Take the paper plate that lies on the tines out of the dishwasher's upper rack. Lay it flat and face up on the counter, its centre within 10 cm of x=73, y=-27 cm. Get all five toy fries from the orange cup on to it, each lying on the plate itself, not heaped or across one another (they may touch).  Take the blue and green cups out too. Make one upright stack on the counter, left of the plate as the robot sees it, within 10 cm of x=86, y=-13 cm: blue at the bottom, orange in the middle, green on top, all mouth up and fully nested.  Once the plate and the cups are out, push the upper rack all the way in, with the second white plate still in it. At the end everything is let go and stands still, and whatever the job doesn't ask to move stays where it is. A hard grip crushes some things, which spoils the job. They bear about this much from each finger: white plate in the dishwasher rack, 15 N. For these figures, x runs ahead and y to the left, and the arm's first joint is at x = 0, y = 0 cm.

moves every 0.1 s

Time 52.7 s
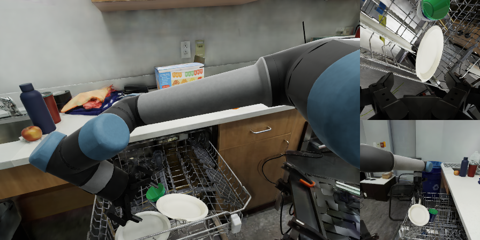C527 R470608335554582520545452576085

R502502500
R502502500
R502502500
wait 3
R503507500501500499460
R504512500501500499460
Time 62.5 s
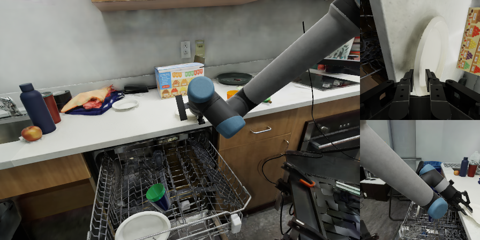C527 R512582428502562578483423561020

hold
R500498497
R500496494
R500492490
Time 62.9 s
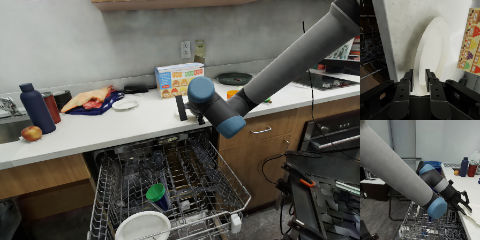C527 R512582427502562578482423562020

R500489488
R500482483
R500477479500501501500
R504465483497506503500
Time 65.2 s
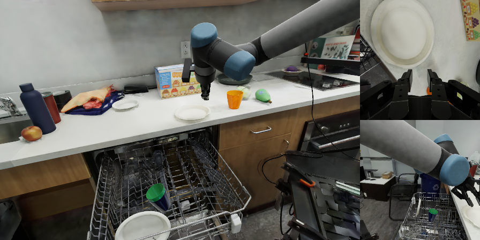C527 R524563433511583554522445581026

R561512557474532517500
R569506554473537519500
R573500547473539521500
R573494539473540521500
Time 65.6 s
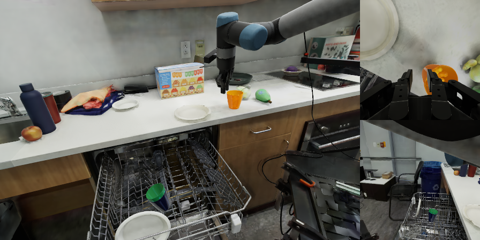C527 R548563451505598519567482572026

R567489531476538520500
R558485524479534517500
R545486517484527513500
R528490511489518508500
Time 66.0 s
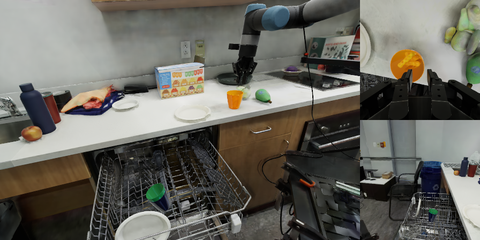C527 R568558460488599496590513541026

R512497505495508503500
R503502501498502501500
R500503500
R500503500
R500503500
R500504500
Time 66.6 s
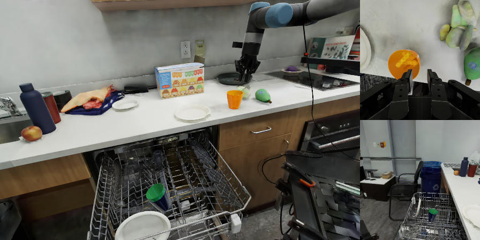C527 R570557461486599494592516537026

R500503500
R500502500
hold
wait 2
R499506500
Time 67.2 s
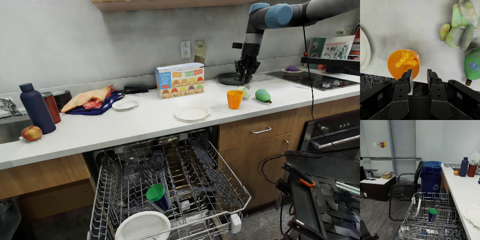C527 R570557461486599493592516537026

R498512500
R497517500
R497514499
R497514499
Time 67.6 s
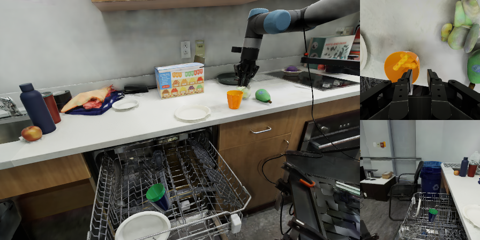C527 R569562461486599494592516537026

R497515498
R496518499
R496514498
R497512499
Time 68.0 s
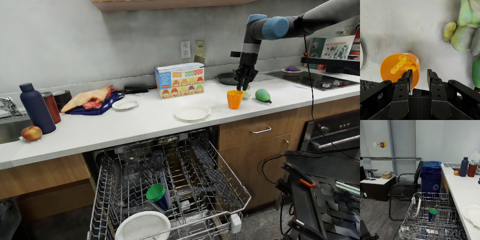C527 R568567460486599494592516537026

R498511498
R498510499
R498508499
R498505499
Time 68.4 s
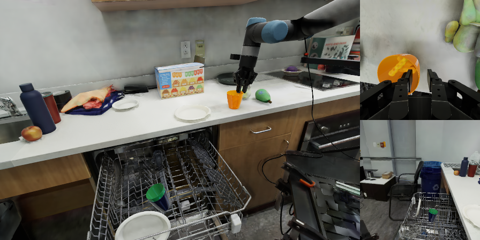C527 R568570460486599494592516537026

R498505499
R498503499
R499502499
R499501499500500500474
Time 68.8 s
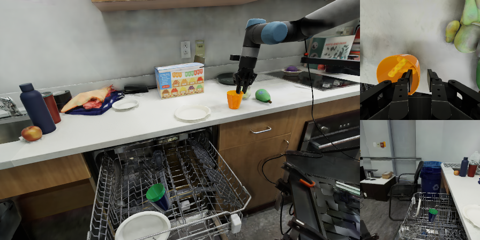C527 R568571460486599493592516537025

R499502499500500500474
R499501500500500500476
R500501500500500500491
hold
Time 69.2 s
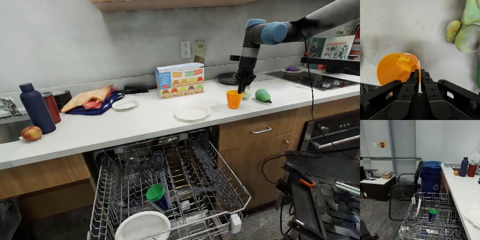C527 R567571460486599494592516537004

hold
R500497500
R500493500
R497479499501499500497
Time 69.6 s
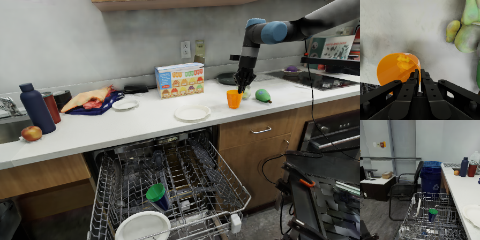C527 R567570460486599493592516537004

R493466499
R479451500504496499497
R468446500506494497497
R475462500506495498497
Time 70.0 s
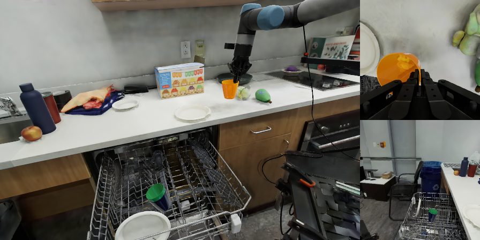C527 R559556460487599497590513542004

R490481500503498499497
R502496500
R501495500
R501496500
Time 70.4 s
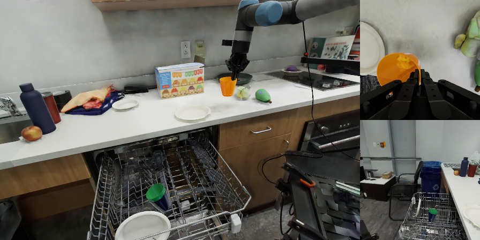C527 R558554460488599498590512543004

R501496500
R501497500
R501498500
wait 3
R499500501501499500497
R496502504503496500497
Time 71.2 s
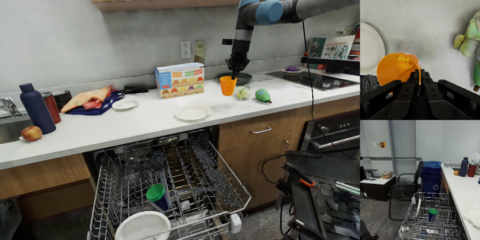C527 R558553460488599499589512543004

R491506507506492499497
R486510511509487499497
R480514513512484499497
R475517515514480499497
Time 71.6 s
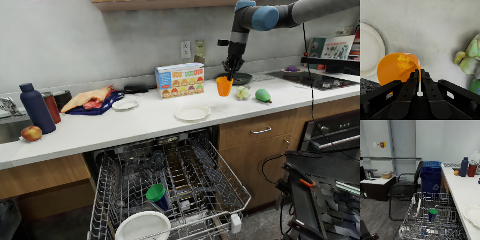C527 R553555464488599509581505558004

R471518515516478498497
R468519515518475497497
R465518514520474496497
R463517512521473495497
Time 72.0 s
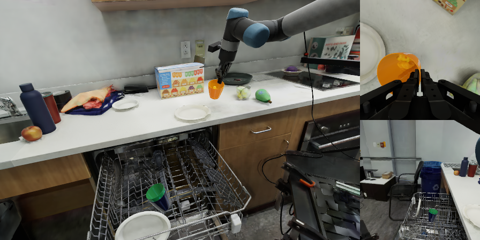C527 R542559469485595529560485579004

R461515509522472494497
R461513505523472493497
R461511501524473492497
R462509497524475491497
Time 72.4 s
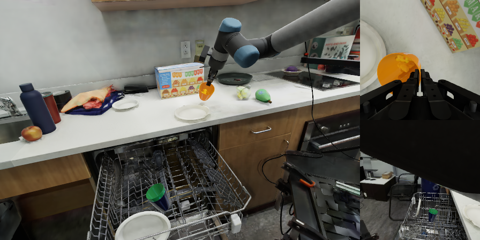C527 R528561471479584550528456585004

R464507493524476490497
R466505490524478490497
R470503487523480490497
R473502484521483491497
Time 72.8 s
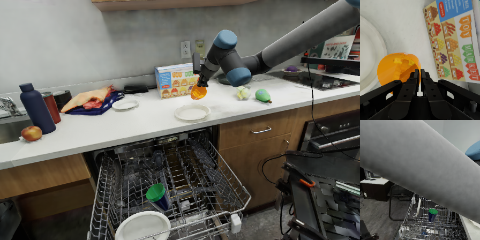C527 R516560468472568567500430571004

R477501483519485491497
R480501482517487492497
R484501484515489493497
R488502485512492494497
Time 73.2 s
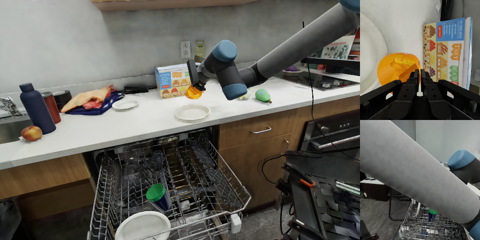C527 R509558462466555576483417553004

R492503489509494496497
R495505492505497497497
R497506496502498498497
R498507498
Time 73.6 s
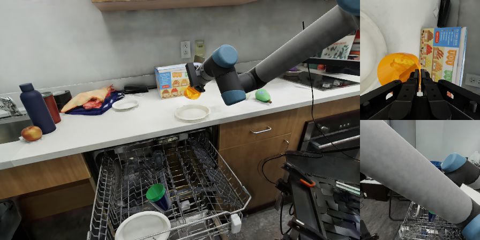C527 R508557460465551579479414546004

R499507499
R499507499
R499507499
R499505500
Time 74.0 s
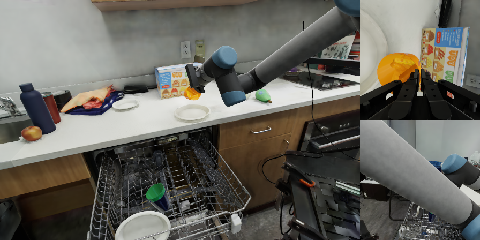C527 R508559460465551578478414546004

R500502500
R500501500
hold
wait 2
R501502497504500502497
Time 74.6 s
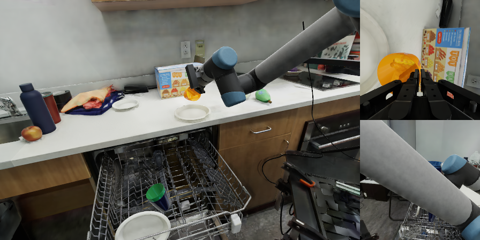C527 R508559460465551578478414546004

R502504495508500504497
R503506493511500505497
R503506493511500505497
R503507492512501505497
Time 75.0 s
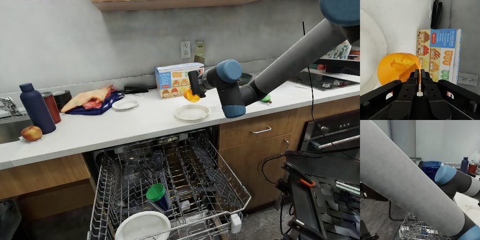C527 R508561457461538584484408535004

R503507492512501505497
R502507493510501504497
R501506494509500504497
R499505494507500503497
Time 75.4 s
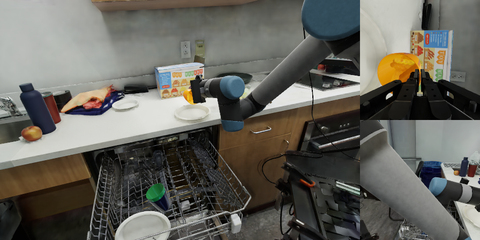C527 R509562455459525588490403523004

R499505495506501502497
R497504495504501501497
R497503496504501502497
R496502496504500502497
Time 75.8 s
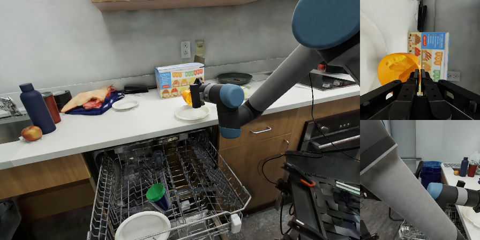C527 R507563453459519589492402517004

R496501496504501502497
R496501496503501501497
R496501496503501501497
R496502497503500501497
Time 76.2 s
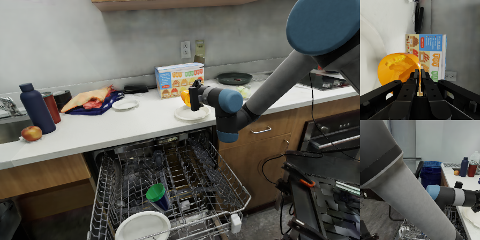C527 R506564452459514590494401513004

R496502497504500502497
R496502497504501502497
R496501496504501502497
R496501496504501501497
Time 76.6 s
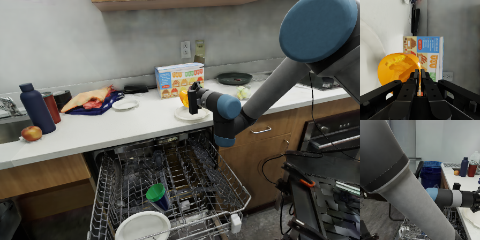C527 R504564450458509591496400508004

R496501497503500501497
R496501497503501501497
R496501497503501502497
R495501496503501502497
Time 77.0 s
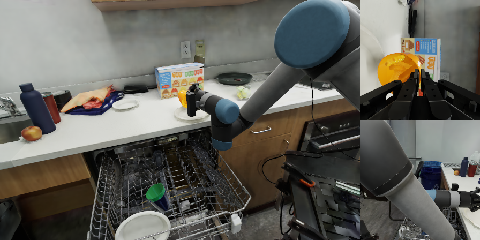C527 R502565449458505591498400504004

R495501497503500501497
R495500497503500501497
R496500497503501501497
R496500497503501502497
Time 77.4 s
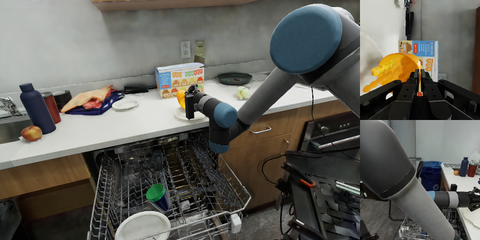C527 R501565448458501591499400501004

R496501497503501501497
R498501498
R498500498502501501497
R498500498
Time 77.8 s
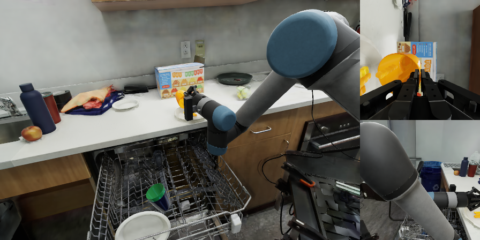C527 R499565447458498591501400498004

R497500498502500501497
R498501498502500501497
R498500498503500501497
R497500498
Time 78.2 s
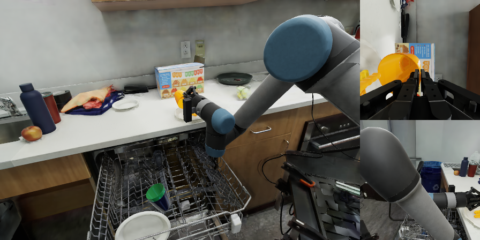C527 R498565446458495591502400495004

R498500499
R499500499502501501497
R499501499503501501497
R498500499503501502497
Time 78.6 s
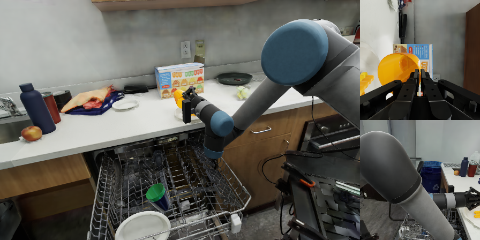C527 R498565446458492591503400493004

R499500499
R499500499502501501497
R499500499503501501497
R498500498504501502497
